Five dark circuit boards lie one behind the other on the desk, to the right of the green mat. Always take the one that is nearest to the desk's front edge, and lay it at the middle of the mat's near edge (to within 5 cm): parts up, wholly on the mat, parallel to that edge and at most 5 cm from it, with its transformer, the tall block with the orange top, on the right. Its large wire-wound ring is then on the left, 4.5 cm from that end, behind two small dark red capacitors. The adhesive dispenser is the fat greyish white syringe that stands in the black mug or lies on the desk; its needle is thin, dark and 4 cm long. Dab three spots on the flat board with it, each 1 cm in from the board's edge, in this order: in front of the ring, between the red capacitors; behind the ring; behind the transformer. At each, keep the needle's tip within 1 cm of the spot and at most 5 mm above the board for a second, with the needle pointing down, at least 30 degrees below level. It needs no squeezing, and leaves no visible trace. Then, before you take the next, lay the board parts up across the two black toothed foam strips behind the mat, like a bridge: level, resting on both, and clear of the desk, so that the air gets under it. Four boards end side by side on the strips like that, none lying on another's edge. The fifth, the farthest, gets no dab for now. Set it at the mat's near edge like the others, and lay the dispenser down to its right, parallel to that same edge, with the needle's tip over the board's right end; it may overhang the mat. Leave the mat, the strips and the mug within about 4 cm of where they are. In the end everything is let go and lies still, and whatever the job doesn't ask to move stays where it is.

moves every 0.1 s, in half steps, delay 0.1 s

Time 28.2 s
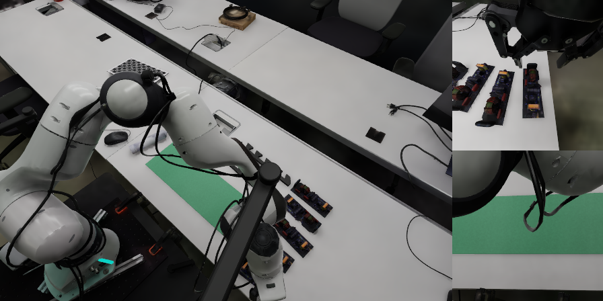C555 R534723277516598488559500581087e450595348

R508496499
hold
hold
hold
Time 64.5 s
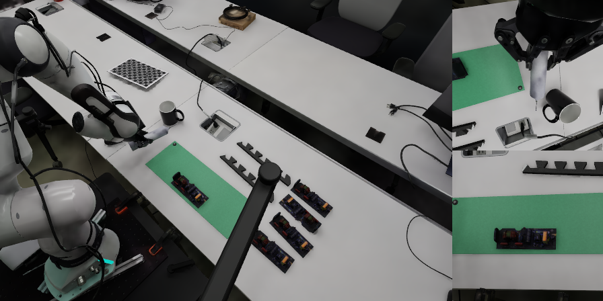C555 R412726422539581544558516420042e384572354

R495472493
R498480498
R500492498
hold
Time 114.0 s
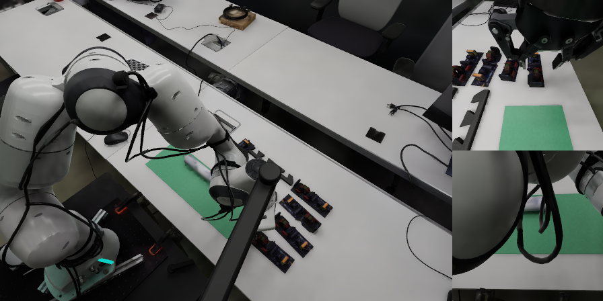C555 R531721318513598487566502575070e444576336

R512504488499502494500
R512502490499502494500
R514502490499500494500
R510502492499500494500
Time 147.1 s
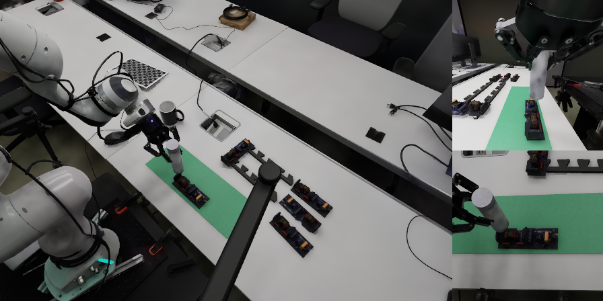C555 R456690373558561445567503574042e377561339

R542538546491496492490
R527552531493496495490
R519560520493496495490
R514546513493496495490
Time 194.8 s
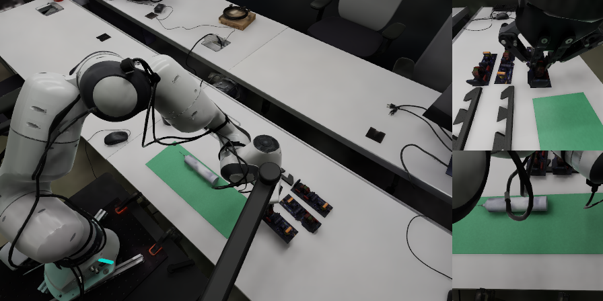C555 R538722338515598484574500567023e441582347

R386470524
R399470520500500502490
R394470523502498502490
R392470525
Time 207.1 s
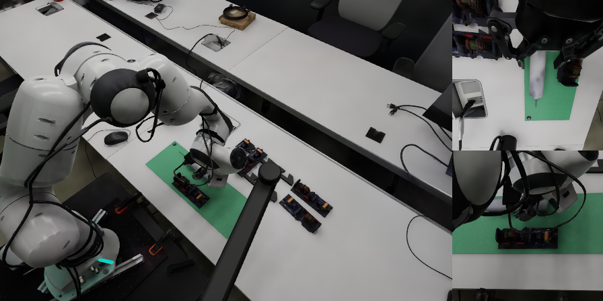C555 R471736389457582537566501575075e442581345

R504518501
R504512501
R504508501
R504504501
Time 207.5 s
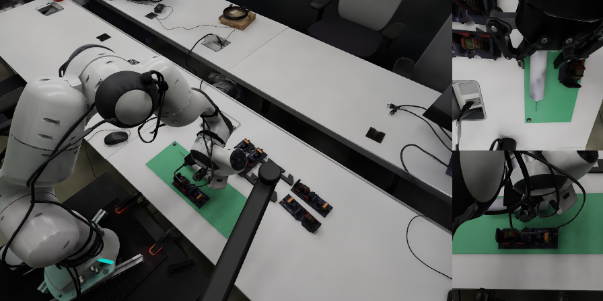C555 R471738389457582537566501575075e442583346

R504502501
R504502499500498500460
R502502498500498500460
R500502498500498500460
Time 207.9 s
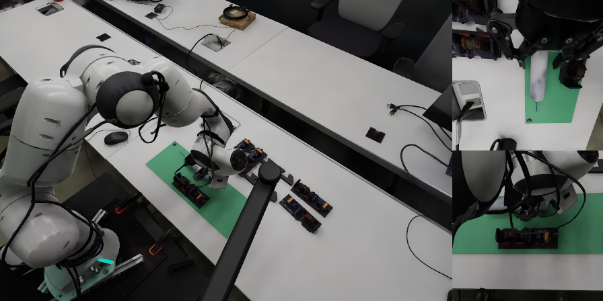C555 R472738390457582537566500575066e443583346

R498500498500498500460
R498500498500500500460
R498500500500500500460
R498498498500500500460
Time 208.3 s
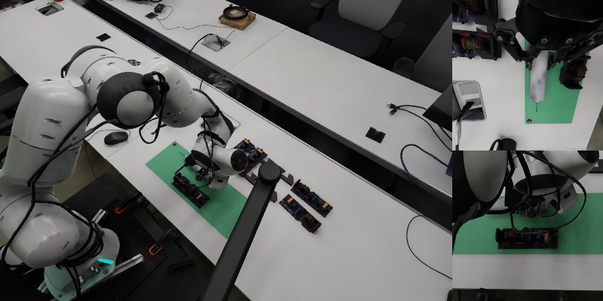C555 R472739389457582537566500575042e443583346

R498498498500500500460
R498498498
R498498498
R498498498
R498498498
R498498498
R498498498
R498498498
R498498498
R498472498
R498446498
R500412490493500495490
R499382482488500490490
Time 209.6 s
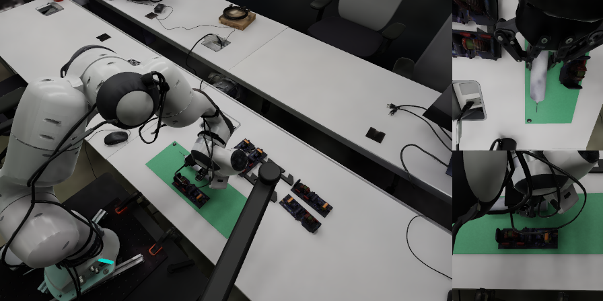C555 R472738389457582537565500576042e442582346

R495372471480502478490
R486372463473502471490
R475384457468502466490
R468396453466504463490
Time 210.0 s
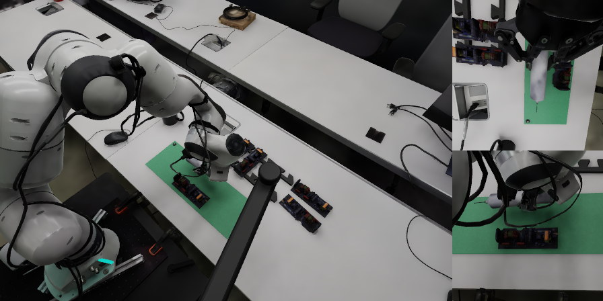C555 R475725385467590528564500576042e433571341

R464404453466504461490
R464410453466504461490
R463412457466506461490
R462414461469506460490
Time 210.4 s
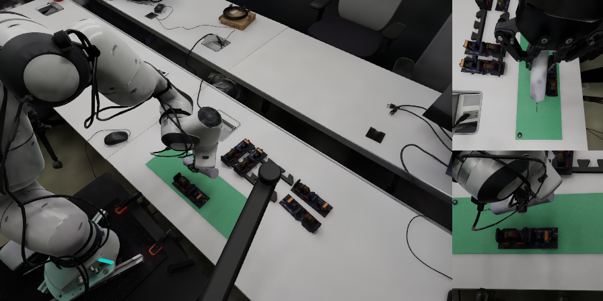C555 R473714378487599509564502577042e419560336

R457418466471506460490
R452422471473506460490
R448428474475506461490
R447432476475506461490
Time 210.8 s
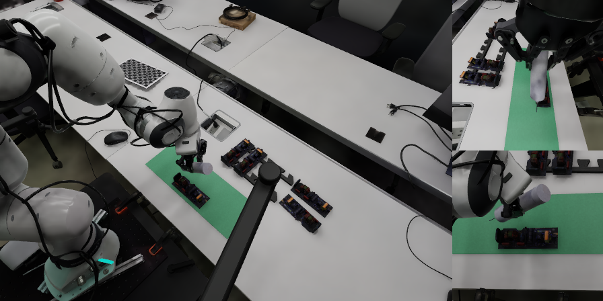C555 R470705372510599489563502577042e408554327

R446438474471508460490
R450438475471508460490
R457442478471508460490
R463446481469506458490
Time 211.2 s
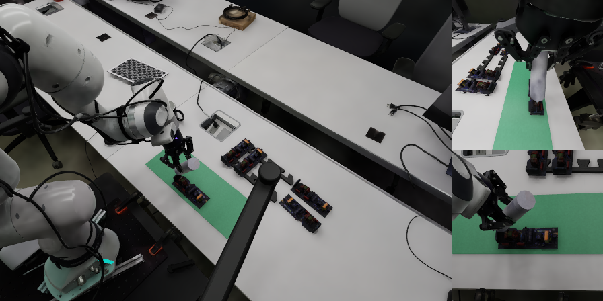C555 R462699368529592474564502577042e405550319

R464450483467506455490
R470454488469504456490
R484458497476504463490
R493464503478502465490
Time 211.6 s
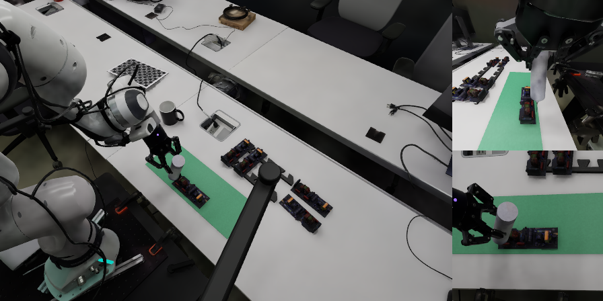C555 R454695364544581460565502576042e402550319

R502468502480502466490
R501470504479502468490
R499472506481502470490
R502472509486504475490
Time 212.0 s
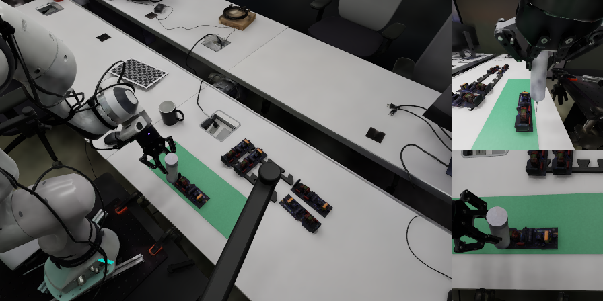C555 R452694362553571454564502577042e397551323

R499474508486504477490
R497474506486506477490
R493474505484506475490
R495474507488504477490e449518533
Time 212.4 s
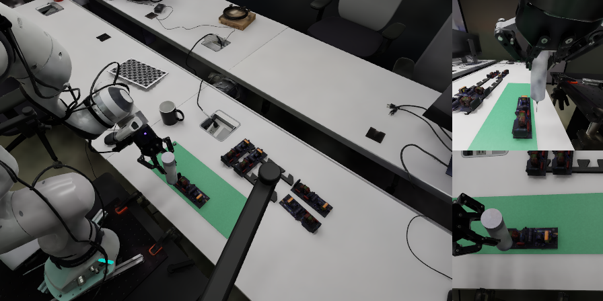C555 R450693362558564450564502577042e393553328

R498476510491504482490e457514525
R502474511494504487490
R508472510496506489490
R510470510498506489490
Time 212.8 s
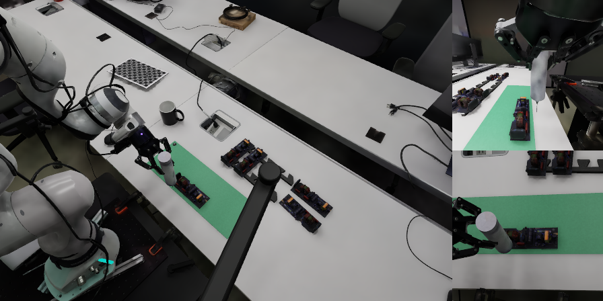C555 R449694362561560448564502577042e388555331

R509470508498506491490
R505476507499504492490
R501484504499502496490
R500494502
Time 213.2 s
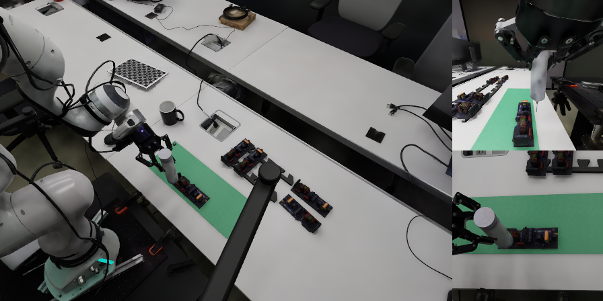C555 R450691363562558447565500576042e387555332

hold
hold
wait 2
R499514504
R498526512
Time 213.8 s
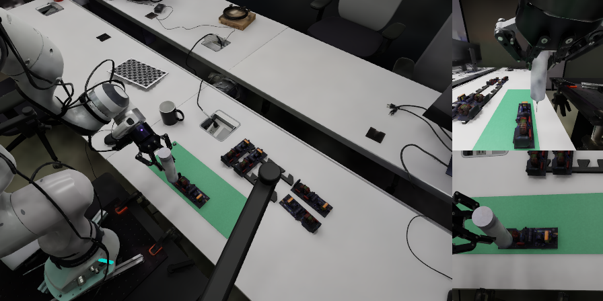C555 R450690363562557446566500575042e387555332

R503542517
R506554523500498498490
R510558524e450548564
R514560523
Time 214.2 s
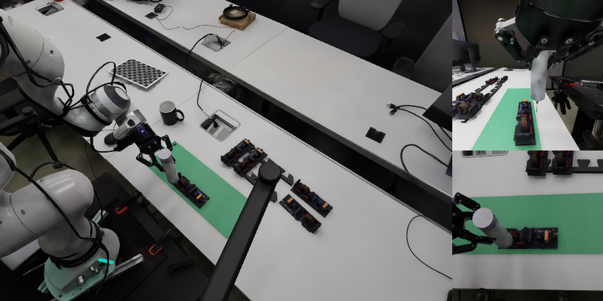C555 R450693364562556445567499574042e384558336

R513546519
R511540516
R507536516499494504490
R505534515501494506490e475526526
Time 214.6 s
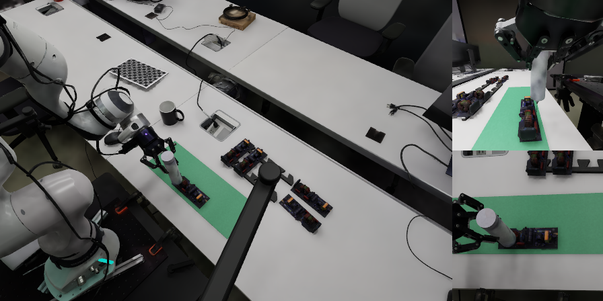C555 R451699365563555445567497574042e378563342

R504532513501496508490e475524524
R504528509499496506490
R504524509499496506490
R505520507499494504490
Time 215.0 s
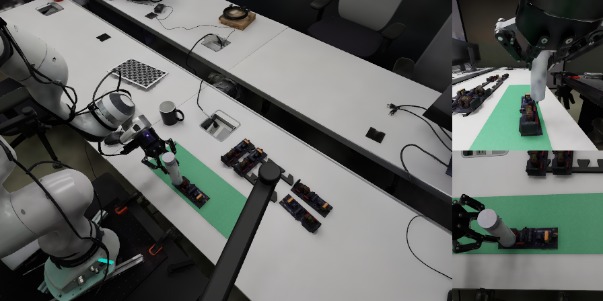C555 R451702366563555445567498574042e375566345

R505518505499494506490
R503518505501496506490
R503518505501496506490e482514509
R503518505501496506490e480514509
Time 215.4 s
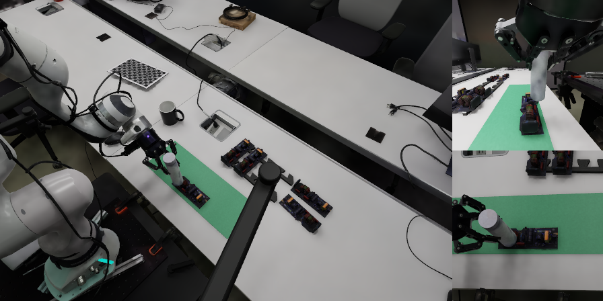C555 R452703367563555445567498574042e374568346

R503516505499496506490
R503516505499494504490
R505516505499494504490
R506516503499494506490
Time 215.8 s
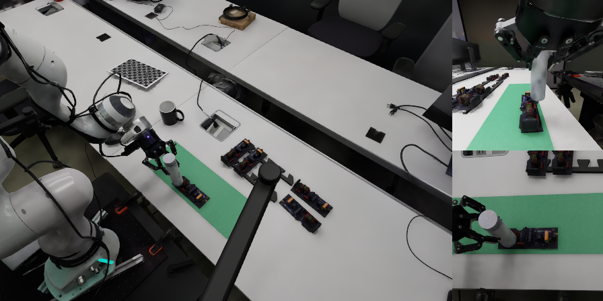C555 R451704367563555445567498574042e372569347

R506514503501496506490
R506514503501496506490e489510506
R504512503501496506490e489508504
R504510503499496506490
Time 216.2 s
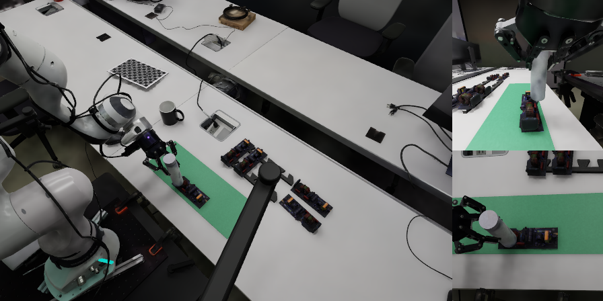C555 R452705367563555445567498574042e371570348

R504510503499496506490
R504510503499496506490
R506508501
R504506501
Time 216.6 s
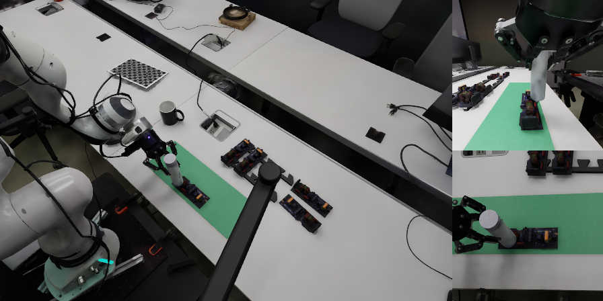C555 R452705367563556446566499575042e370571348

R502504498
hold
hold
hold
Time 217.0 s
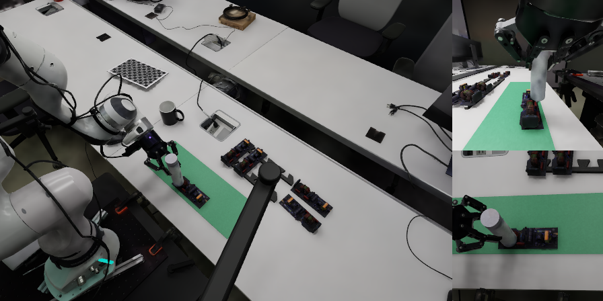C555 R452706367563556446565500576042e369571348

hold
R498502498
R498504498
R498504498
R498506498
R498506498
R498504498
R500504498
R498504498
R498504498
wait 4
R498494500
R498486498
R495476493
R492466488
R485448481
R480432476
R473418471e518430414
R468412466e528422401
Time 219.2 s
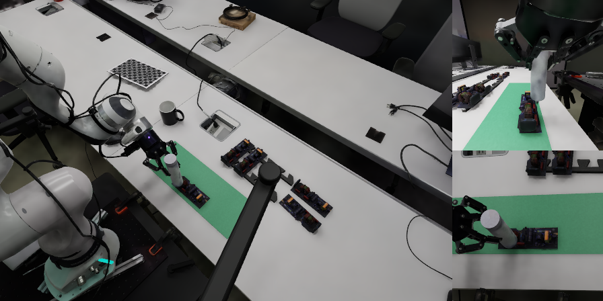C555 R452703366562556446566500575042e370568345

R479414484
R493422503
R519438530
R542450550
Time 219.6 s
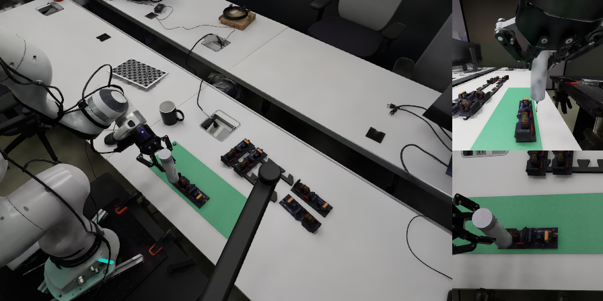C555 R450694365562557446566499575042e371562337

R542458548
R552472558
R560484564497500495490
R553490556495500493490
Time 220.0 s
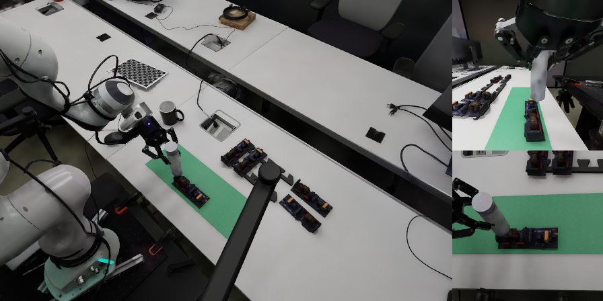C555 R455691371560560447566500575042e374561338

R544510551495498493490
R533526545495498493490
R517542530497498495490
R509548518497498495490
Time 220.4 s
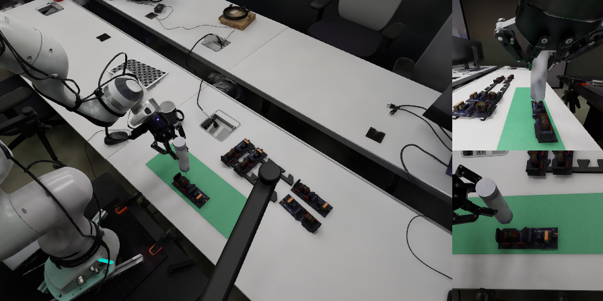C555 R460693376560559446566500575042e374566344

R506534511497498495490
R503528507
R499522506
R498514510
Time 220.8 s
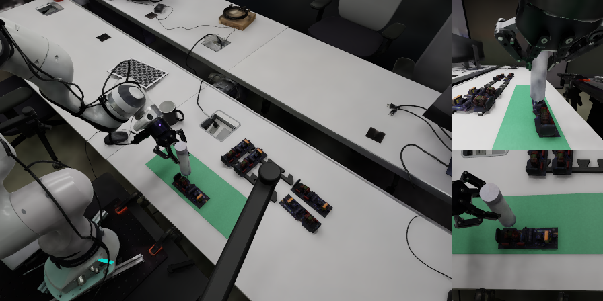C555 R460700376561557446566501575042e371571350

R499514508
R499514508
R501510508
R501508506
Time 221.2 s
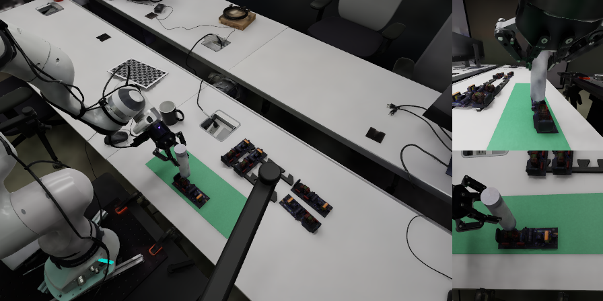C555 R459703375561557446565502576042e370573351

R501508506
R501508506
R501508506
R501506506503502494490
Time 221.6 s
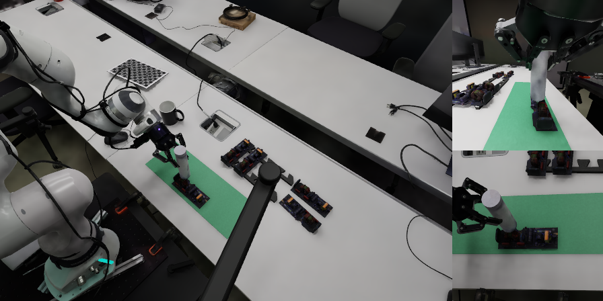C555 R459704375561557446565502576042e370574352

R501504506503502494490
R501502506503502494490
R503502507
R503500507
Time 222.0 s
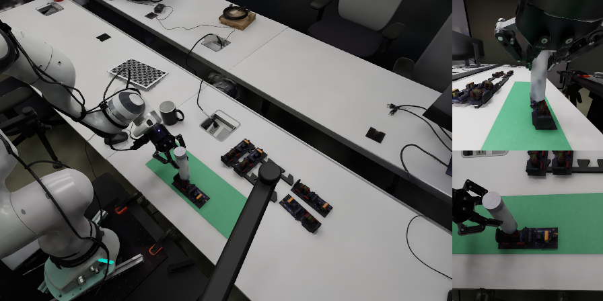C555 R459706375562557445565502576042e370575353

R503500507
R501500506
R501498508
R501498508
R502498509
R502498509
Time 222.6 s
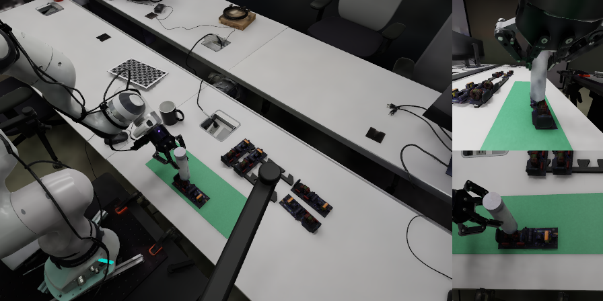C555 R458706375562557445565502576042e369576353

R502496509
R503496507
R501498504
hold
